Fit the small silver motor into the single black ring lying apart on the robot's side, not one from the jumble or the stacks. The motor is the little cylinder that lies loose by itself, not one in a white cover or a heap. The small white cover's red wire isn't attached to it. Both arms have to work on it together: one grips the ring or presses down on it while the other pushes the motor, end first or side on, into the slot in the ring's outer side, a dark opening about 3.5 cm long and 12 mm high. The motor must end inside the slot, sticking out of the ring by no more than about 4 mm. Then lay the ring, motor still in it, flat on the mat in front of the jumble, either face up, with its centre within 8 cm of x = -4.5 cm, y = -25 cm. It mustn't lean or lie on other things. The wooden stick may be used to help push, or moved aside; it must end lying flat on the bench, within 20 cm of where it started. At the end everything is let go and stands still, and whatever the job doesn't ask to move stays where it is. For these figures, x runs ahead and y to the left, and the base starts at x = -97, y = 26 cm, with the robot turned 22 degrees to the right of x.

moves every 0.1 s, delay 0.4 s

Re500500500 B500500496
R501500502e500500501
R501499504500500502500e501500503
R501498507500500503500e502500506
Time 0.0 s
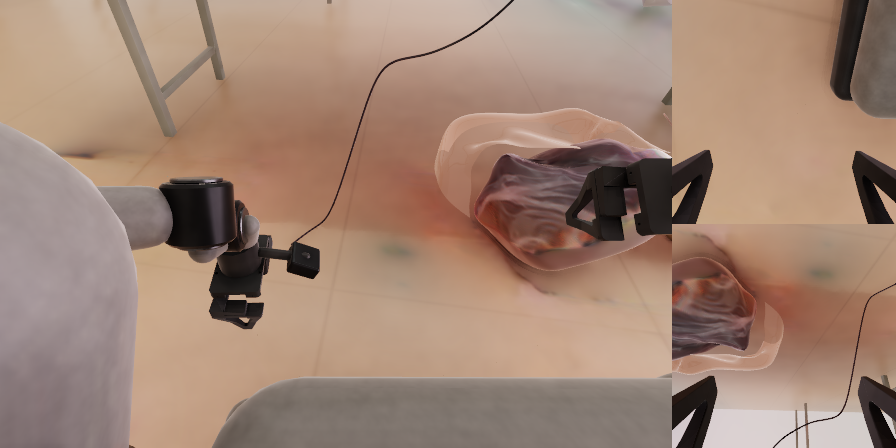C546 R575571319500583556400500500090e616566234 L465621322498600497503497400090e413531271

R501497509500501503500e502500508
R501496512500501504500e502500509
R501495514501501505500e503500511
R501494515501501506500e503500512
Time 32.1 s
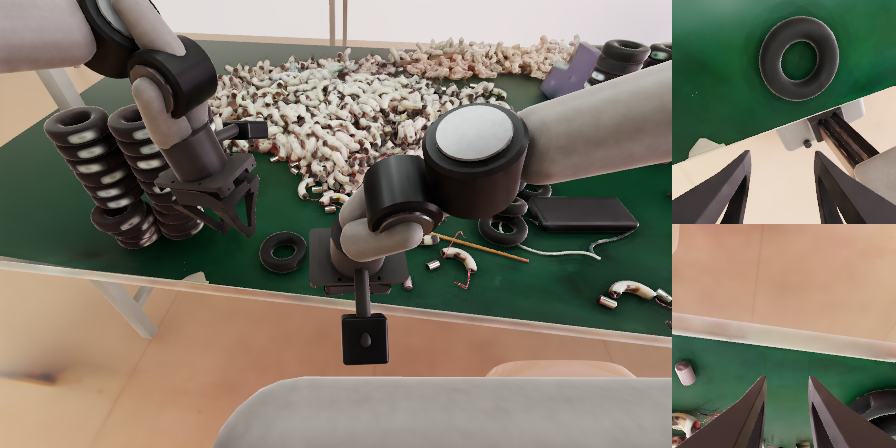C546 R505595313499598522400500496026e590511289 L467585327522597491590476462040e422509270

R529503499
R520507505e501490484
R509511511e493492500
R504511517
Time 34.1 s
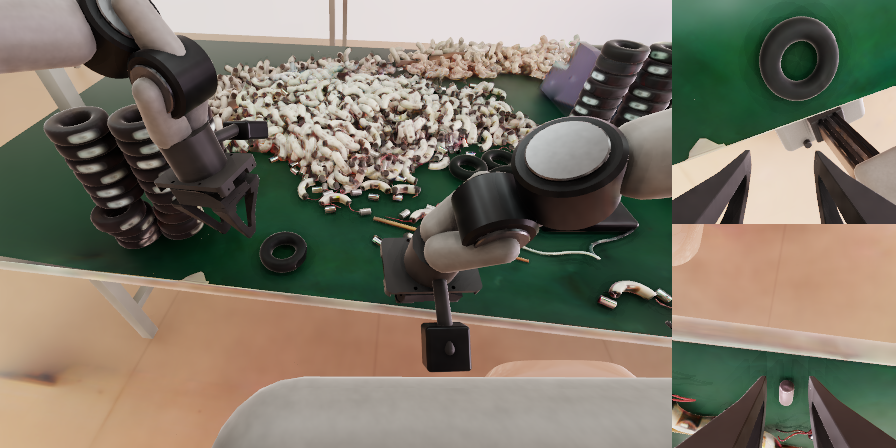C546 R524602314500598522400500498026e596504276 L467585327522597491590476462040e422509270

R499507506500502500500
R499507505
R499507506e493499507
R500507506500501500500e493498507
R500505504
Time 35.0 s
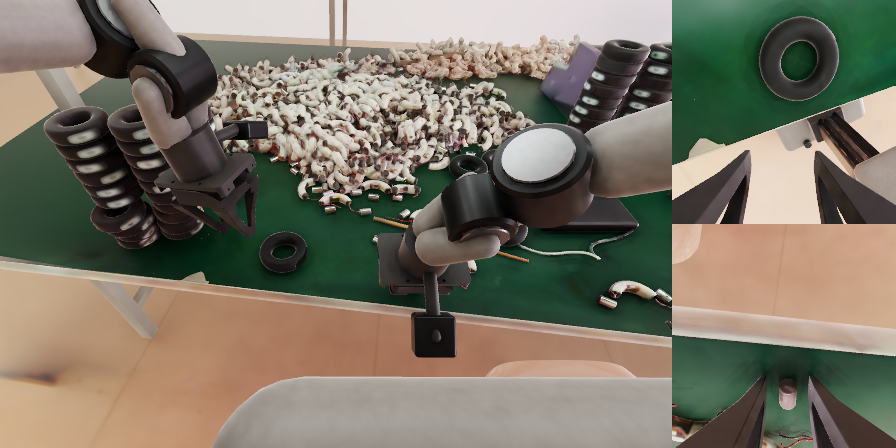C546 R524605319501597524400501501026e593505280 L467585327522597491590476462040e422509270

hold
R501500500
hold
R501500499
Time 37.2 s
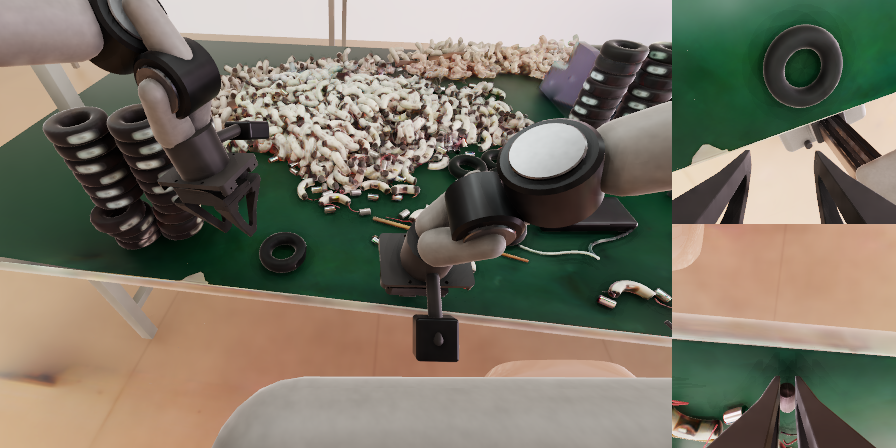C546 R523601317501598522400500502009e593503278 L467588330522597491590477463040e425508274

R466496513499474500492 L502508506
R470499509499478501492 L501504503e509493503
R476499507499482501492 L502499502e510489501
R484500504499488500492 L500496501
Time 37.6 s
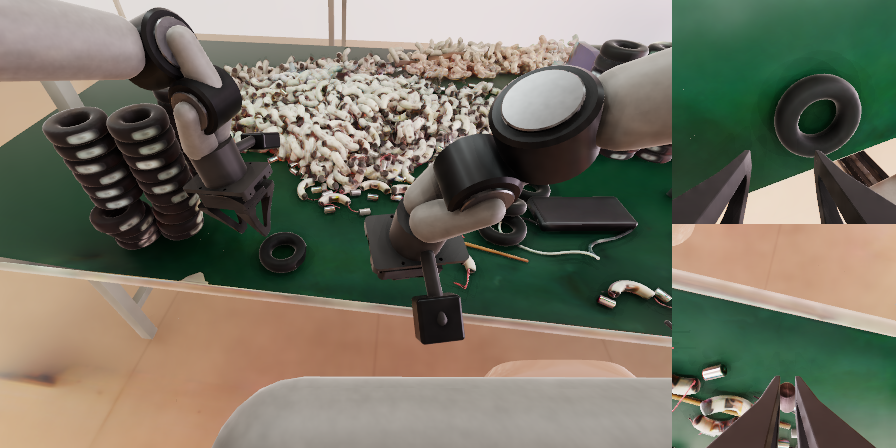C546 R517595320497597523402501480009e589500280 L469596337522597491590476464040e429509280

R487499503500492500492 L502495503
R493500500500496500492 L501498501
R496499500
R498499501
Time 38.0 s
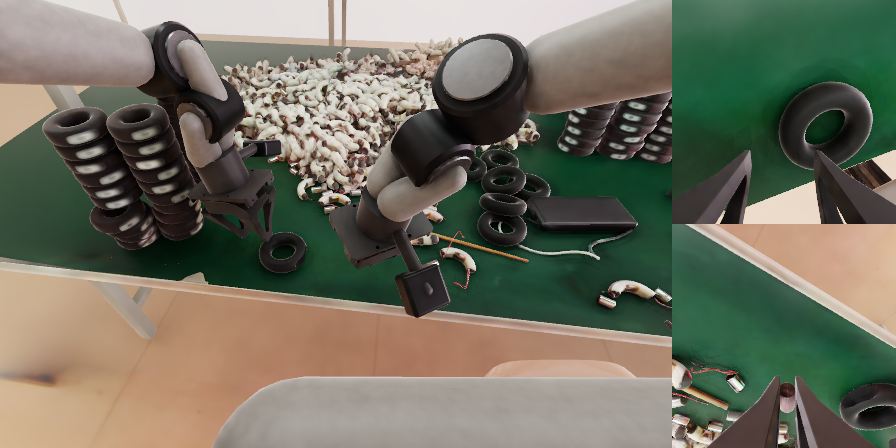C546 R508594323491598520410501456009e583502287 L469597337523597491590476464040e431508282

R498499501
R498499501
R498499501
R498499500
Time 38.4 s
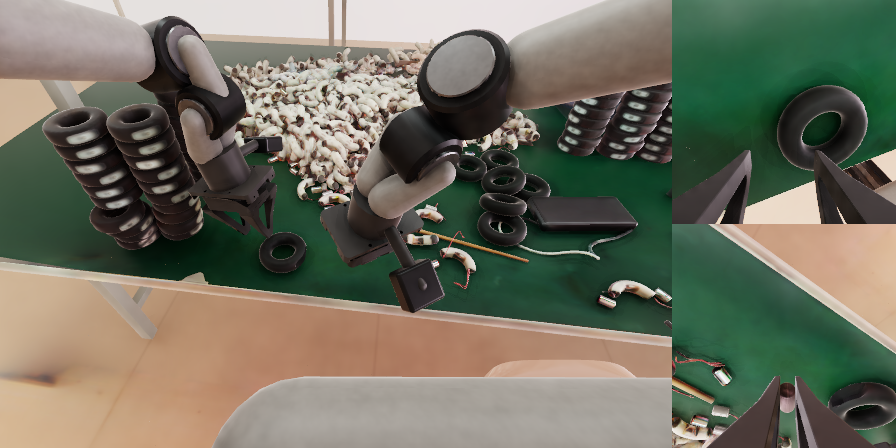C546 R507594323491598520411502454009e582502288 L470597337523597491590476464040e432508282

hold
hold
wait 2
L501500500
L502502499500499500500
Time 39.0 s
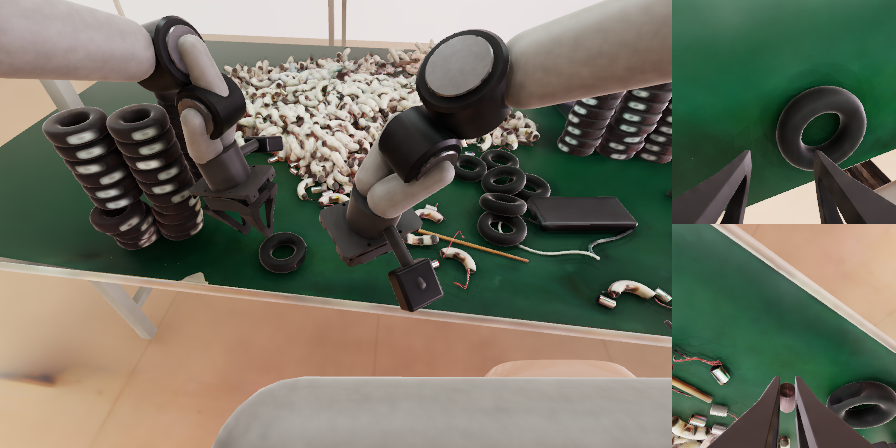C546 R506594323491598520412501453009e582503289 L470597337523597492590476464040e432508282

L503503498
L501503497
L501503497e507493501
L502504497e509492501
L504503498
L504501500
L502503498
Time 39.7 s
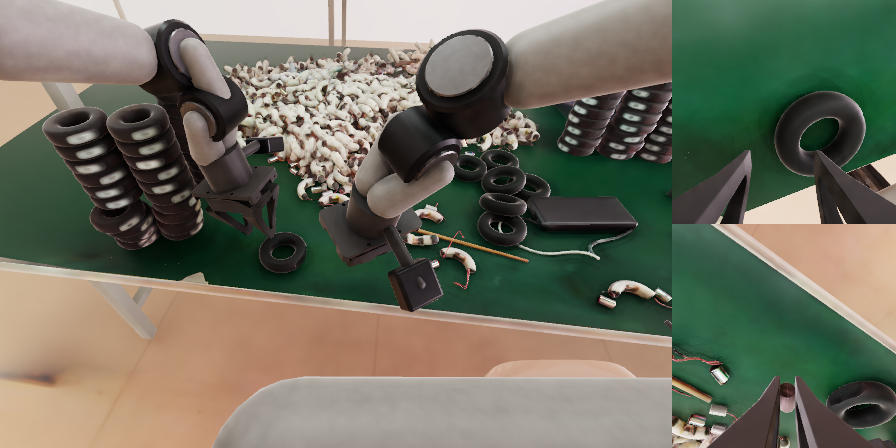C546 R506594323491598520412501453009e582503289 L470598337523597492590476464040e432507282

L501505497
L502506497
L502506496e505497502
L502506496e506496502
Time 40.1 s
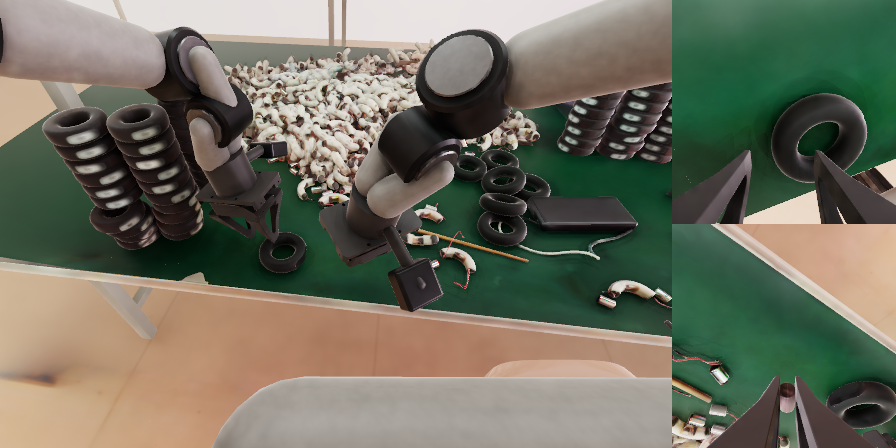C546 R506594323491598520412501453009e582503289 L471599337523597493590476464040e434506282

L501504497
L503502501
L502502499
L502503499
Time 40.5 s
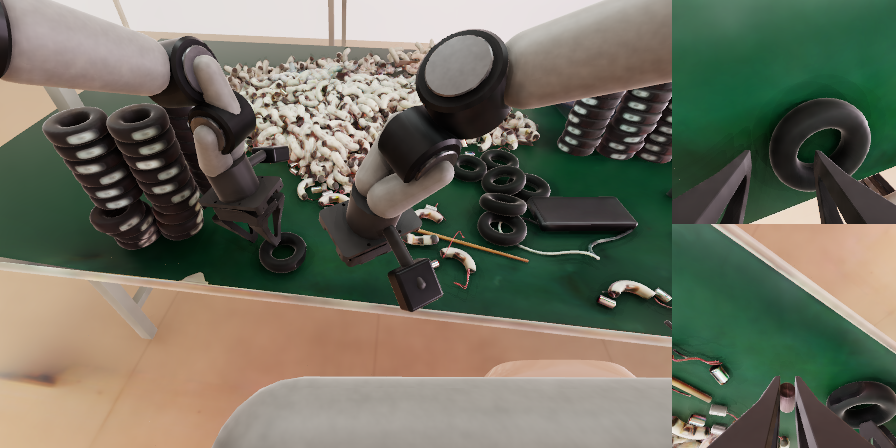C546 R506594323491598520412501453009e582503289 L471603336522597491590476464040e435506283

L501504498
L501505497
L500505497
L500505497
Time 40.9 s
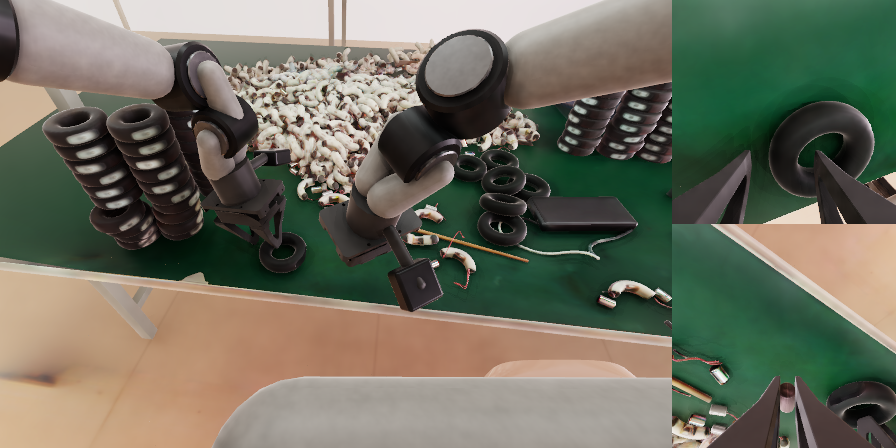C546 R506594323491598520412501453009e582503289 L472603337522597493590477464040e436506283

L501505497
L500505497
L500505497
L500505497e504498502
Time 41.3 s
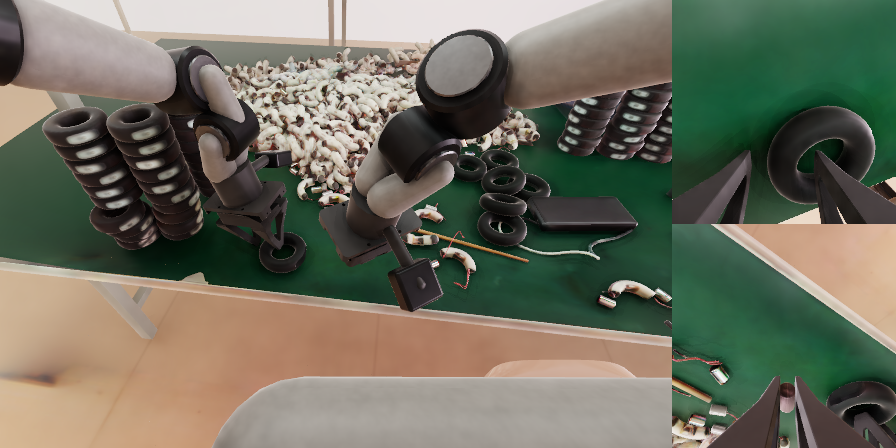C546 R506594323491598520412501453009e582503289 L473604337523597493590476464040e436506284

L500500500500500500500
hold
hold
hold
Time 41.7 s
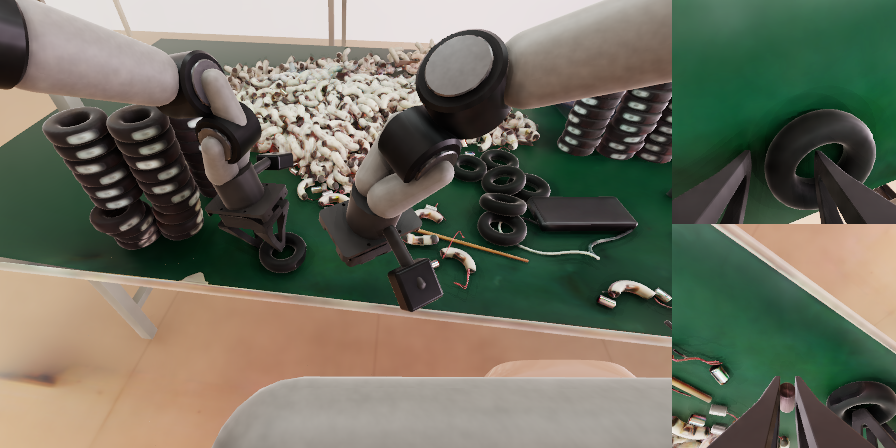C546 R506594323491598520412501453009e582503289 L473604337523597493590476464040e436507284

hold
L500501499500500500494
L500500499500500500494
L500500498499500500489
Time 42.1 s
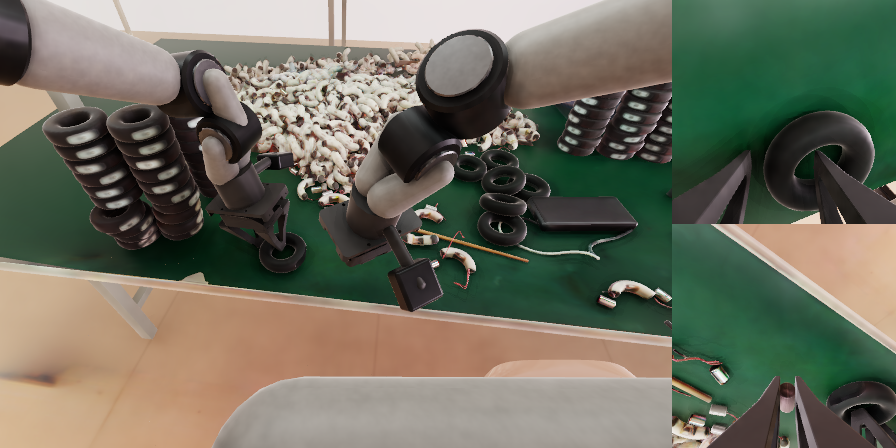C546 R506594323491598520412501453009e582503289 L473604337523597493590476464040e437506284

L500500499499500500489
L500500499500500500489
L500499500500500500489
L499499499500500500489
L499499499500500500490
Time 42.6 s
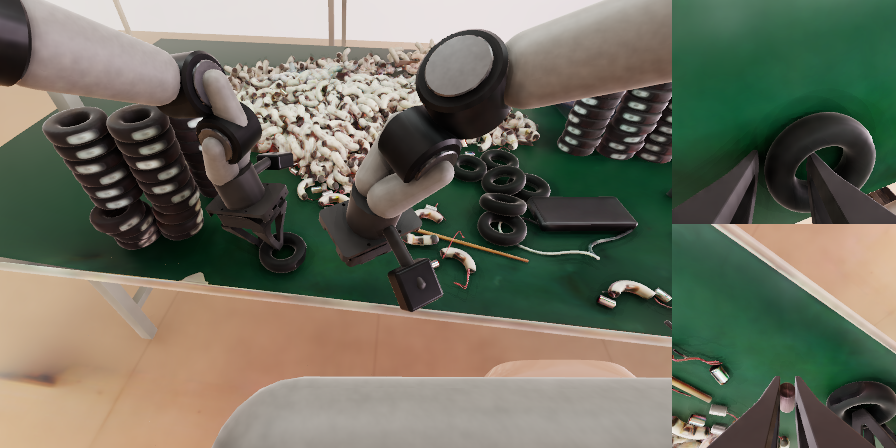C546 R506594323491598520412501453009e582503289 L474605337524597493590475464024e437506284

L499499500500500500494
L500499500500500500494
L500490500500500500494
L500481499500500500504
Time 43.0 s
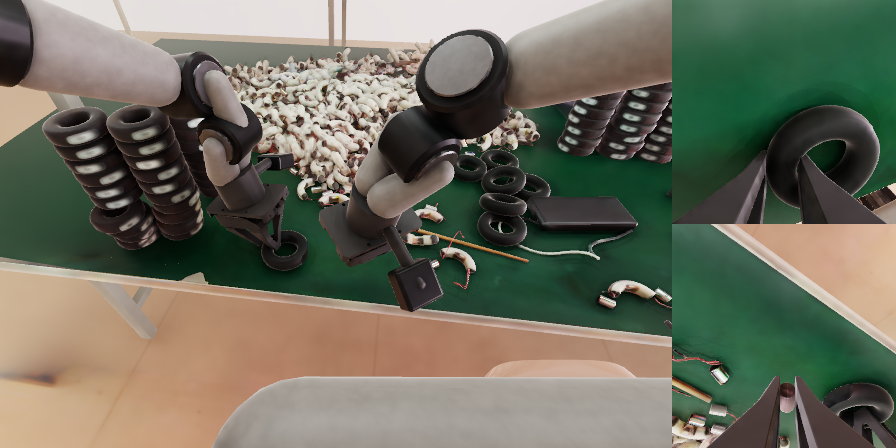C546 R506594323491598520412501453009e582503289 L474605337524597493590475464019e437506284

L502468501
L504461502
L513467508501508499500
L518478510501516499500
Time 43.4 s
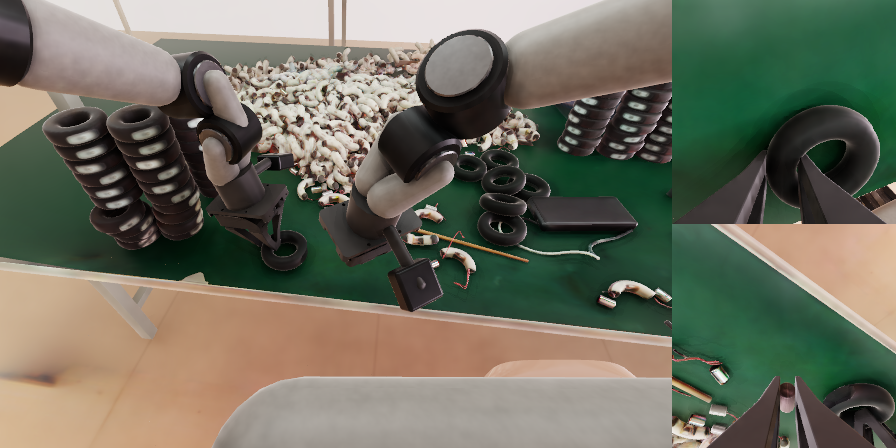C546 R506594323491598520412501453009e582503289 L473603337522597492590476463019e437505284

L528489515500527500500
L539496515499535500500
R499499502 L542499516499534499500
R498499503 L536500511499530500500
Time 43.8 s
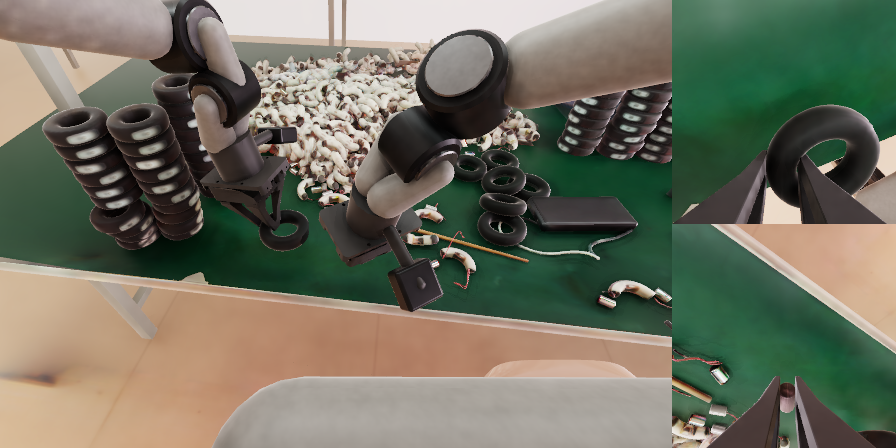C546 R506594323491598520412501453009e582503289 L476591339522597491586476454019e439502284

R497499505 L526503507499522500500
R496499505 L523504507500516499500
R496499505 L514507504500508499500
R497500504 L505509503
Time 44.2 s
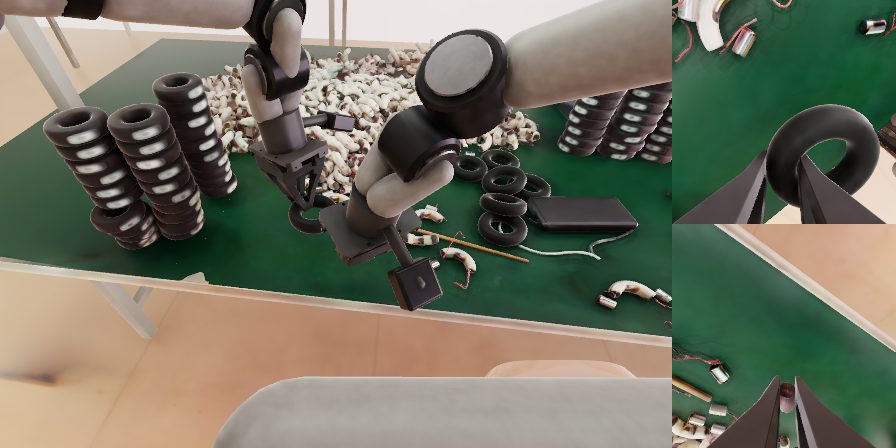C546 R506594324491597520412501453009e581503289 L488591345514597481558476422019e445505292

R498500502 L501506501
L500502502
R499499499 L502499502
L502498502
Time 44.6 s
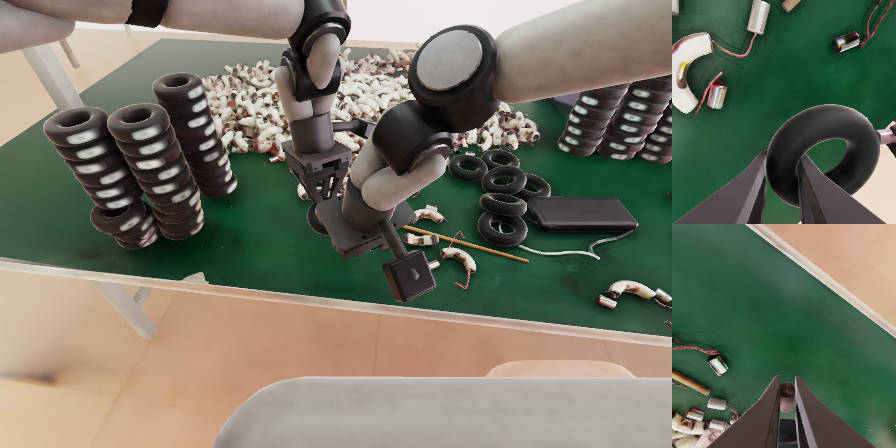C546 R505594327491597521412501453009e580503290 L494593346513597478546475415019e449507295

L501498502
L501498502
L501499502
hold
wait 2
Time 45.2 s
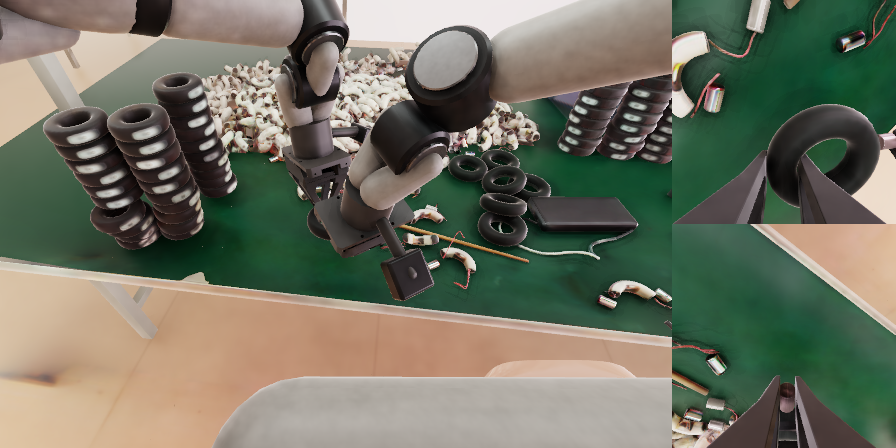C546 R505595327491597520412501453009e580504291 L494594346512597479546475415019e449507296

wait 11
R499499501 L500500500
R498499503 L500502500
R498499504 L500503500
R499499505 L500503499
R500499503 L501502499
R500499502
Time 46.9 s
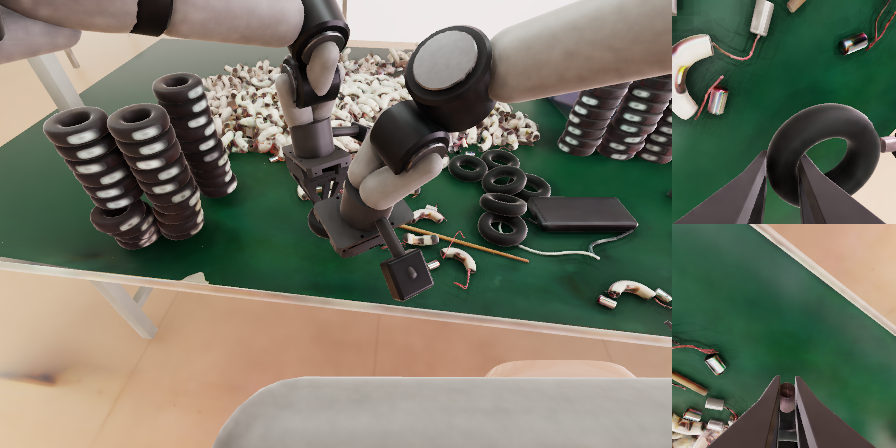C546 R504595327490597520412501453009e580504291 L494594346512597480546476414019e449508296

hold
hold
hold
hold
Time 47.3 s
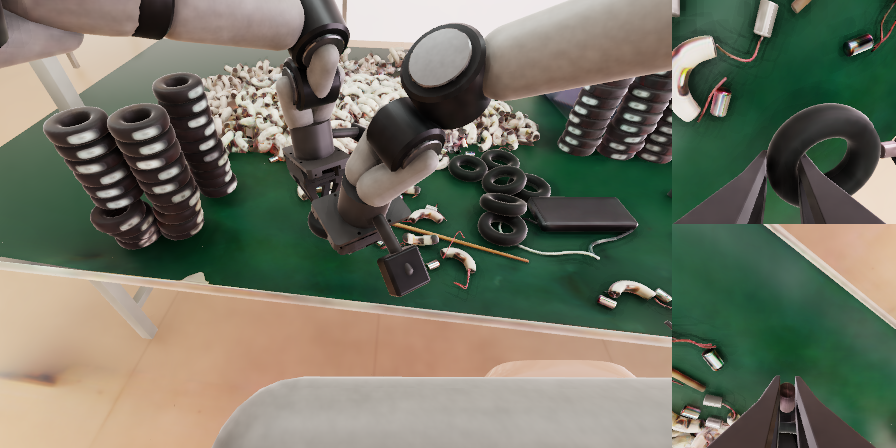C546 R504595328491597520412501453009e579504292 L494595347512597480545476414019e449508296

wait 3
R500499501 L499500499
R499499503 L499501499
R498499504
R497499504
R497499504
R498499503
R498498504 L500498500
R498498504 L500498500
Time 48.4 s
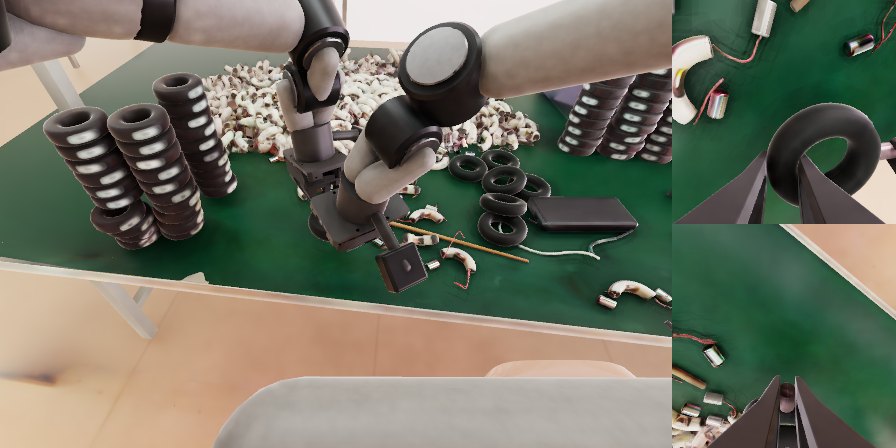C546 R503595329491597520412501453009e579504292 L494596346512597479546476414019e449508296

R497498505
R497498504
R497498504
R497498503
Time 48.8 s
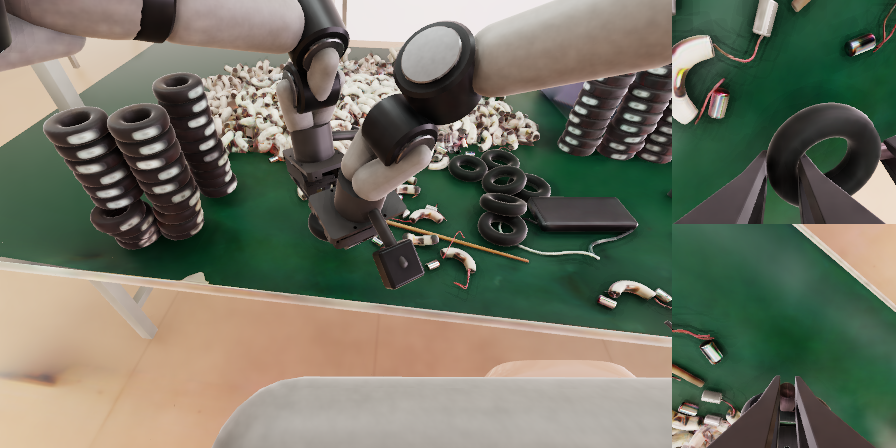C546 R503595331491597520412501453009e578505293 L494596346512597480546476414019e449508296

R496498505
R500500500 L500500500
R500500500
hold
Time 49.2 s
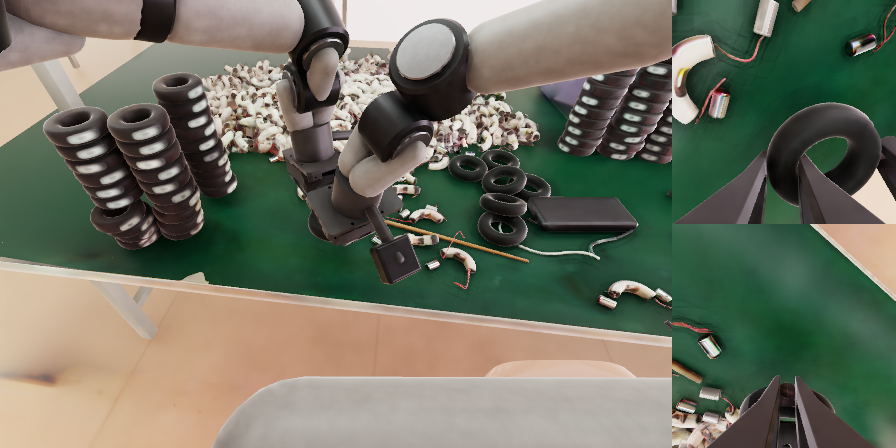C546 R502595332491598520412502453009e577505294 L494596347512597480546476414019e449508296

hold
hold
R501499501500501500514
R500499500500500500512
R500499500500500500510
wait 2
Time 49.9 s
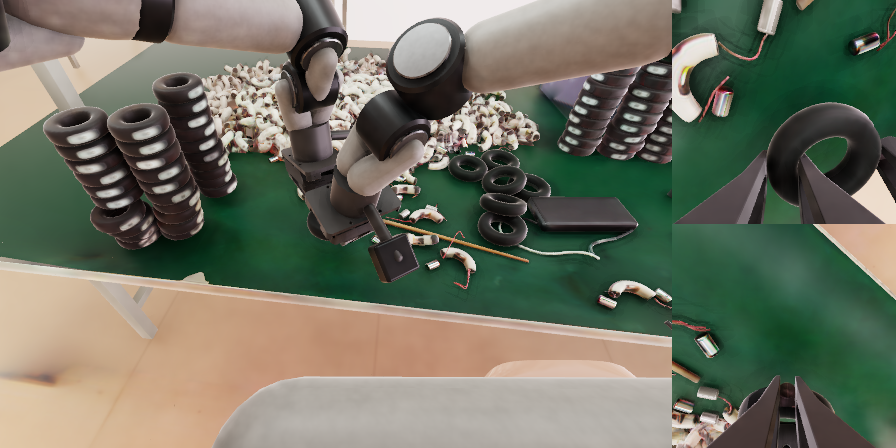C546 R502595332491598520412501452010e577506294 L494596347512597480546477414019e449508296

hold
R503499495
R505499490
R507498489
R508498491
R505497496501500499488
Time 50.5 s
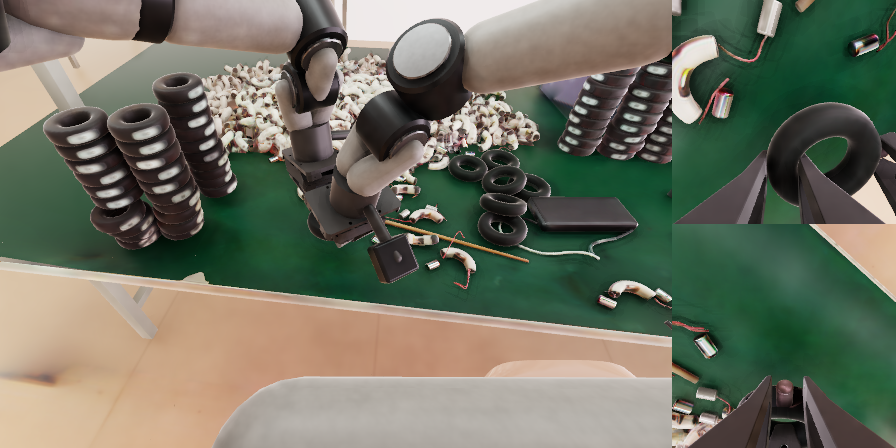C546 R501595332490598520412501452019e577505294 L494596347512597480546477414019e449508296

R503498499501500499488
R502498500500500500495
R502498499
R503499499
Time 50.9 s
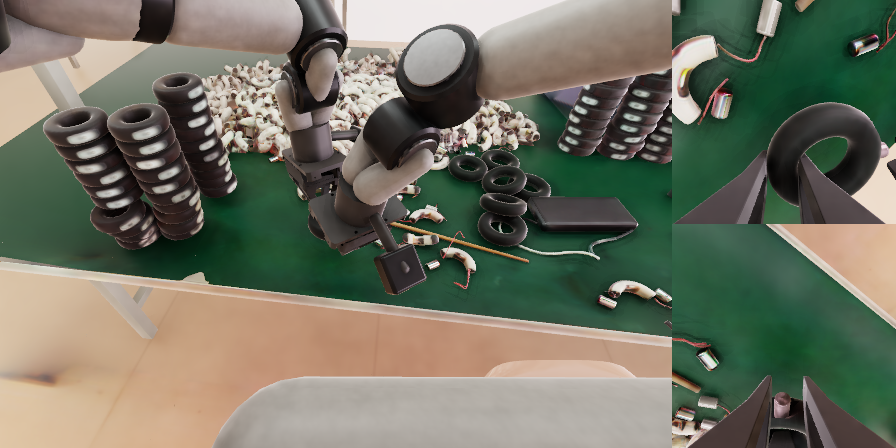C546 R503595328490598519412501452013e579505293 L494596347512597480546476414019e449508296

R502499499
R499499503
R496499508
R495499510
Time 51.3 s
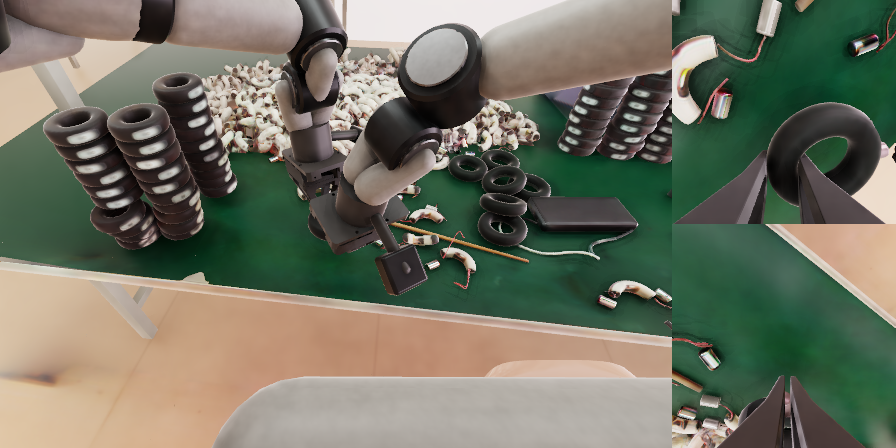C546 R503595328490598520412501453003e579505292 L494596347512597480546476414019e449508296

R494500507
R493499504
R495500504
R496499502
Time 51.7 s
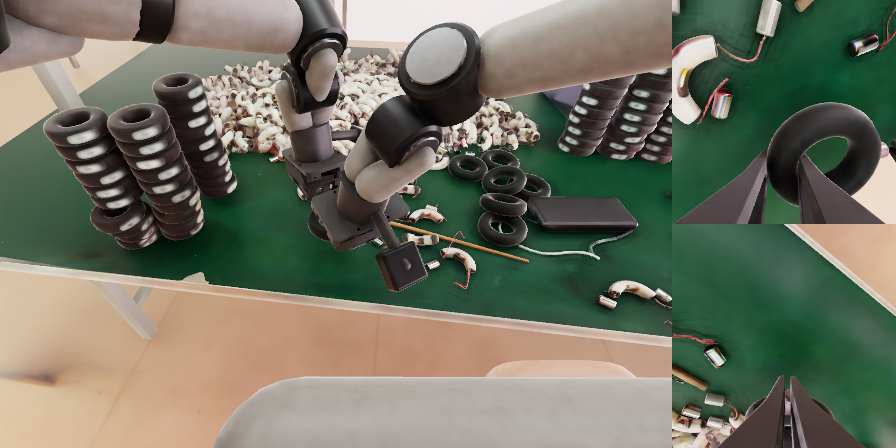C546 R503595331491598520411502453003e578505293 L494596347512597480546476414019e449508296

R497499501
R497499500
R497499500
R497499500
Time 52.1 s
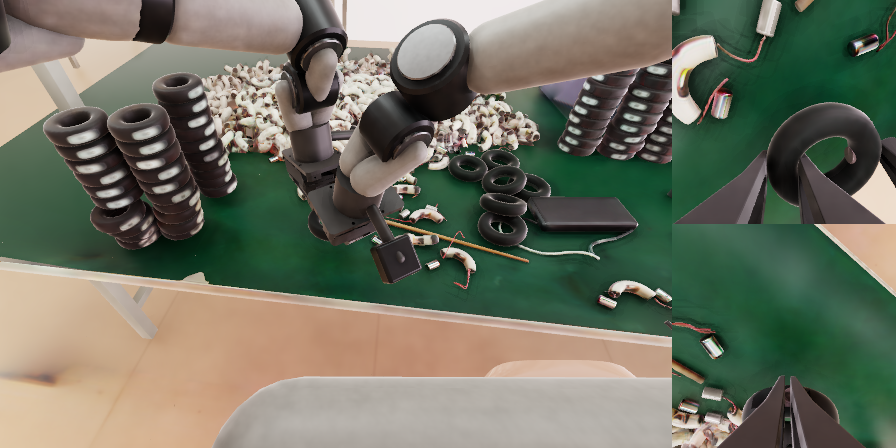C546 R502595332491598520412502453003e577505294 L494596347512597480546476414019e449508296

R497499500
R497499500
R497499500
R498499500 L500498501
R499498500
R499498500
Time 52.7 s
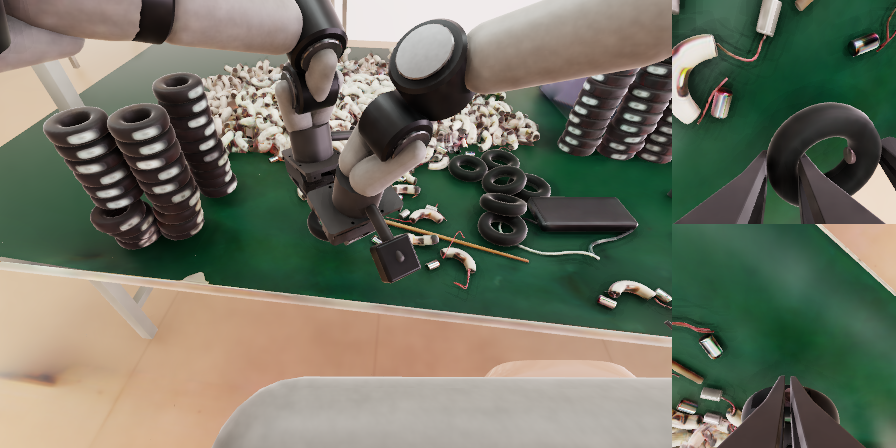C546 R502595332491598520412502453004e577506294 L494596347512597480546476414019e449508296

R499498500
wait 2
R502499496
R505499492
R509499486500500500519
R513499485500501499519
R512500489500501499523
R510500492500501499513
R508500496500501499508
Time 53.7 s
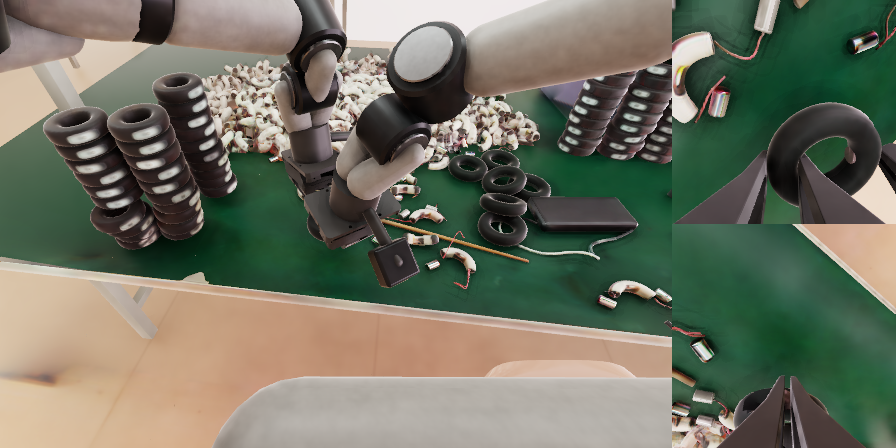C546 R501595329490598519413500451011e578505294 L494597346512597479546476414019e449508296

R507500498
R505501500
R505501500
R505501499
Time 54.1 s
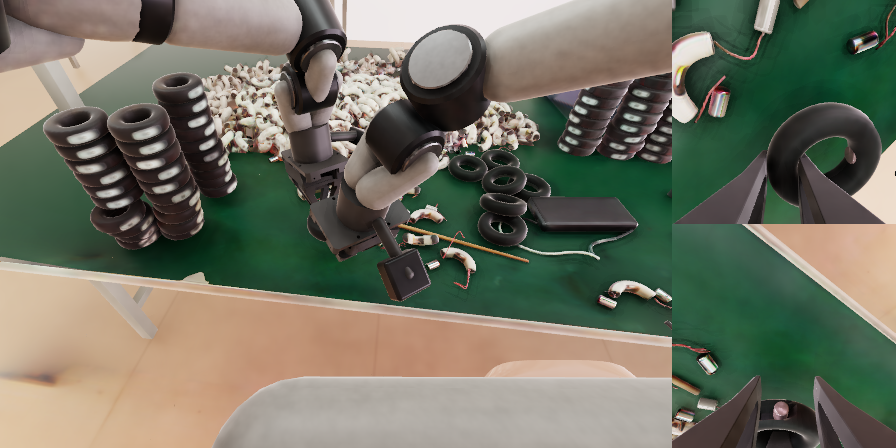C546 R503595326490598519413501451034e580504291 L494597346512597479546476414019e449508296

R505500500
R502499500
hold
hold
hold
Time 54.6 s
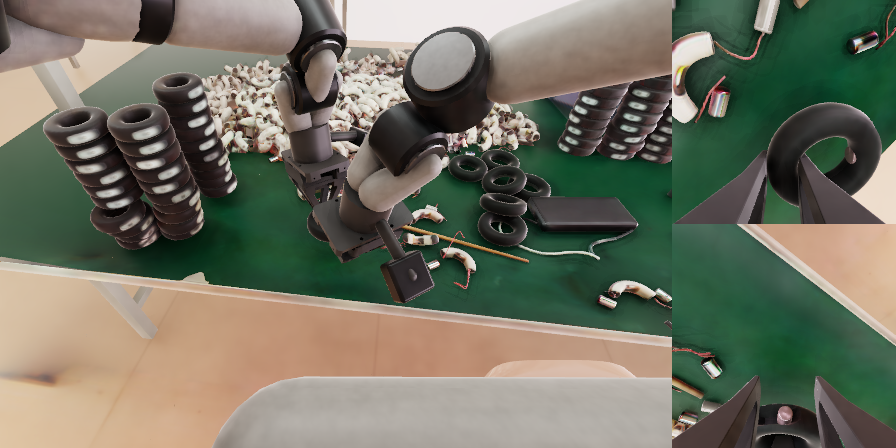C546 R504595326491598519412501452034e580504291 L494597346512597479546476414019e449508296

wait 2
R504499493
R508499486
R524497483500502500500 L506499498
R537495486501504500500 L512499496
R553492488501506501500 L530499490
R561490490501506501500 L545499485501501500500
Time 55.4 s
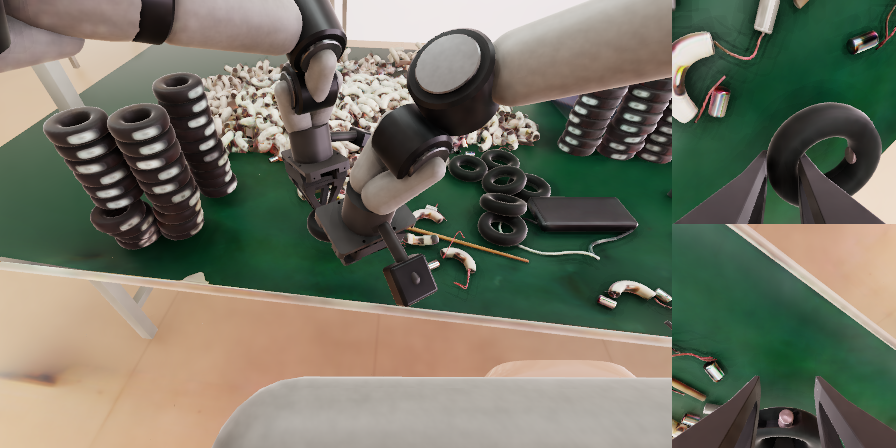C546 R506595322491598518412501452034e583503288 L494597346512597479546476414019e450509297

R566490490501507500500 L558499480
R565490489501507500500 L560499478501502499500
R564490488500507500500 L561499479
R565490488500507500500 L558499481
